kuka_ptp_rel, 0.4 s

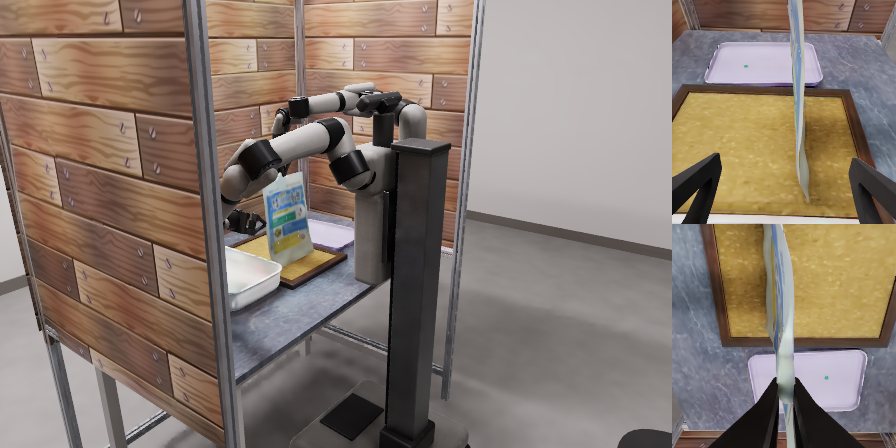R joints -94 24 -65 -116 11 80 -85, 395 43 326, -1 -1 -100, 100 5 -1, 8. L joints -58 81 -84 -97 57 -37 -63, 383 190 198, 5 -94 -33, -100 -5 0, 80. Torso joints 579. Base. Camera -769 1193 739, 59 -73 -34, -78 -63 0

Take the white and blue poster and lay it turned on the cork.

R: PTP_REL {A1 -4.04, A2 0.56, A3 -0.62, A4 2.31, A5 7.84, A6 -2.54, A7 4.34}
R: GRIP(0.0)
L: PTP_REL {A1 0.15, A2 -2.93, A3 -0.67, A4 -1.32, A5 -2.80, A6 1.42, A7 5.38}
L: GRIP(79.1)
